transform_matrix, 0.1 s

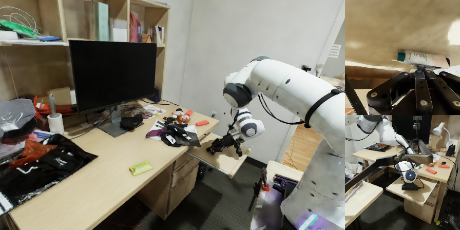R 459 -371 -61, 69 37 -63, -47 88 1, 0. Camera 178 585 590, 47 -78 -42, -83 -55 10
matrix: -0.556 -0.469 0.687 0.459 -0.287 0.883 0.370 -0.371 -0.780 0.008 -0.626 -0.061; gripper: 0.000

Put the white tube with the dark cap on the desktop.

matrix: -0.527 -0.485 0.698 0.446 -0.293 0.874 0.387 -0.374 -0.798 0.000 -0.603 -0.041
